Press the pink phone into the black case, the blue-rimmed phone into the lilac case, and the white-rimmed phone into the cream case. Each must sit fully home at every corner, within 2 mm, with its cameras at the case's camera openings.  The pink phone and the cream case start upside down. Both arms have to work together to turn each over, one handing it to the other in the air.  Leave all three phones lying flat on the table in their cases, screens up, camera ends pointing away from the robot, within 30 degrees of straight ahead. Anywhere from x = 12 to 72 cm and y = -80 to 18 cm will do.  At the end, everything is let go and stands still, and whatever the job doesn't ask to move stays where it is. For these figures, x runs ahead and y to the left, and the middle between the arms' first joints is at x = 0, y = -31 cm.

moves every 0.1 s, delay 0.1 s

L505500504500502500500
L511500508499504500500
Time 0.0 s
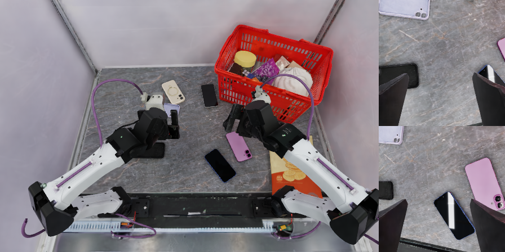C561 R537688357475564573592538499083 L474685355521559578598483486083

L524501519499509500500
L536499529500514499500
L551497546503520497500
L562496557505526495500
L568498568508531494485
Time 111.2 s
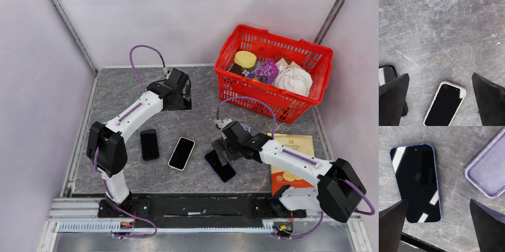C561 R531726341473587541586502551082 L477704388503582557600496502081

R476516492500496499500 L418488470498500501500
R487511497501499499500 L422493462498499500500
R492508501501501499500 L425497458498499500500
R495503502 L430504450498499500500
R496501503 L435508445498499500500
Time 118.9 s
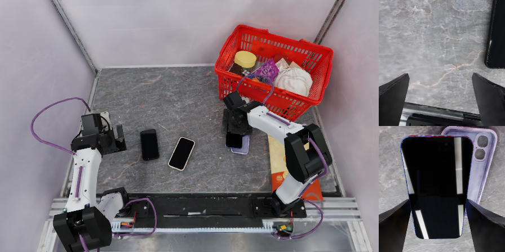C561 R543728368505593536599500486071 L415713345490586549598500520081

R511514496499504497490
R508510498499503497490
R506506500500502497490
R505505501500502497490
R505504500500502497490
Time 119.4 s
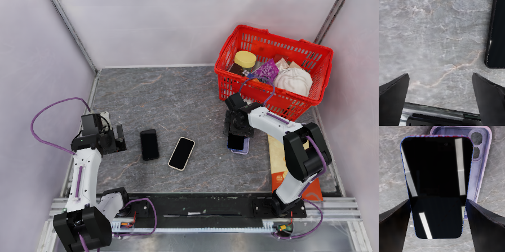C561 R545731367506594534599499484071 L415713345490586549598500520081

R505504500500502497490
R505504500500502498490
R504503500
R503502499
R502502499
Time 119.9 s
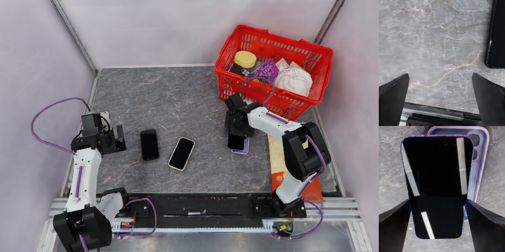C561 R546731367508594534598498482071 L415713345490586549598500520081

R502501499
hold
hold
hold
R505502499
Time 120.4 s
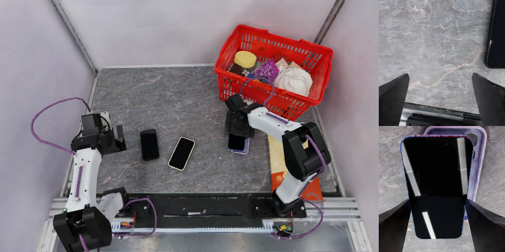C561 R547732367509594534598497482071 L415713345490586549598500520081

R510504499501501500490
R514508499
R514508501
R509504503503499501490
R504501505503497502490
R499498505503497502490
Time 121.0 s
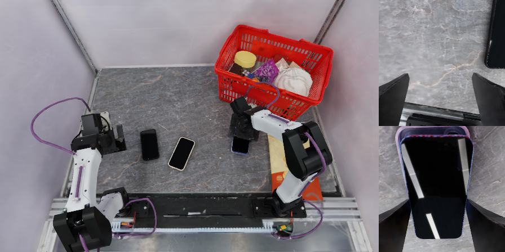C561 R553737366512594532597496477071 L415713345490586549598500520081

R497495505503496502490
R496494504502496502490
R497495502502496501490
R497495501501497501490
R497495501501497501490
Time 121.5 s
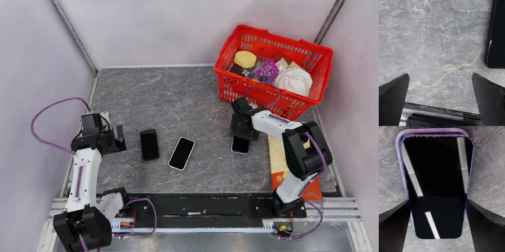C561 R553737366511594533597496478071 L415713345490586549598500520081

R497495501501497501490
R497495501
R497495501
R497495501
R498497501
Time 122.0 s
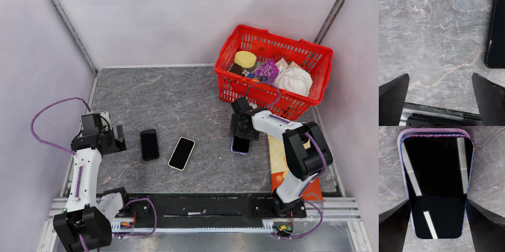C561 R553737367510594534598496480071 L415713345490586549598500520081

R499498501
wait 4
R499499502
R499499502
R499499502
R499499502
R500499502
R500499502
hold
hold
hold
